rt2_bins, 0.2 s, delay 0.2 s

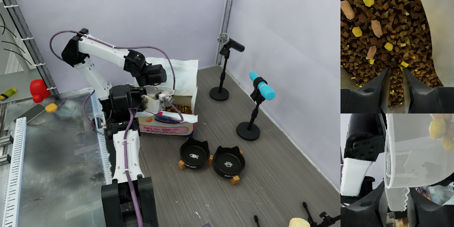R 84 117 315, 46 87 -19, 4 -23 -97, 26. L 172 188 113, 21 -24 -95, -73 -68 1, 16. Camera 8 -529 843, 24 65 -72, 94 -34 0

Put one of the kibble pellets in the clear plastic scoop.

0 128 128 128 128 128 128 255 128 129 128 128 128 128 255
